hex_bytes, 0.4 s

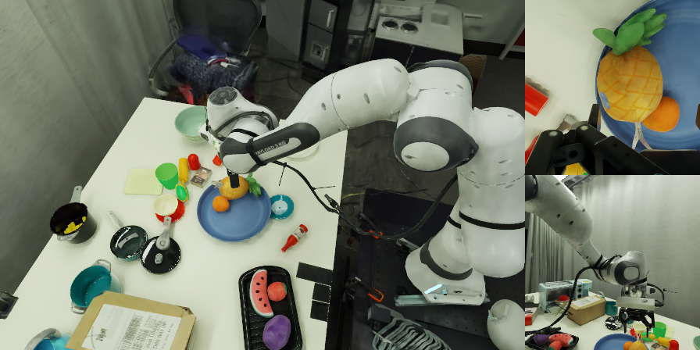R -95 846 607, 0 100 4, 19 4 -98, 88. Camera 975, 0 81 58, 100 0 0

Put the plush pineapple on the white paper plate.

7EE7938458028037FF000
